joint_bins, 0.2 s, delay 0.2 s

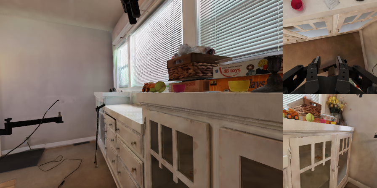R joints -212 -95 115 -121 -86 -7, 486 -129 237, 21 -5 -98, -42 -91 -4, 36. Camera 233 -449 14, 65 76 -3, 76 -65 -3

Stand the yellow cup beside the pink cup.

125 154 113 110 134 113 105
